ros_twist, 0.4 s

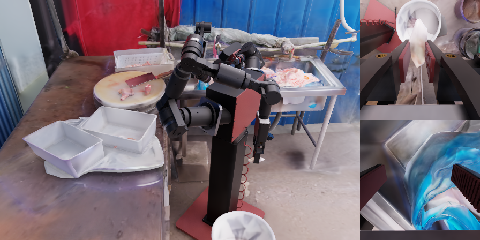R 443 -420 -30, -2 1 -100, 3 -100 -1, 86. L -332 282 76, 0 1 -100, -54 84 1, 19. Camera -680 1331 1002, 48 -67 -56, -81 -59 0

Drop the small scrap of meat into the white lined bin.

right_twist: {linear: {x: 0.000, y: 0.000, z: 0.000}, angular: {x: 0.00, y: 0.00, z: 0.00}}
right_gripper: {position: 0.086}
left_twist: {linear: {x: -0.001, y: -0.001, z: 0.000}, angular: {x: 0.00, y: 0.00, z: -0.01}}
left_gripper: {position: 0.056}
